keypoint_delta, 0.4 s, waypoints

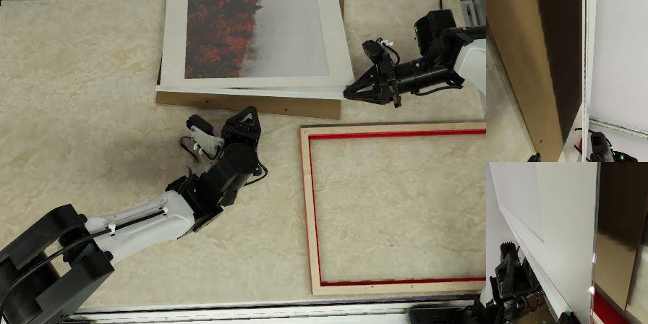R 219 695 324, -89 45 -10, 46 87 -17, 2. L 13 693 269, 28 36 89, 9 -93 35, 33. Camera 758, 0 97 25, 100 0 0

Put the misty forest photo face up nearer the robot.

R511496498500500500496492500 L517504506492466507496478517
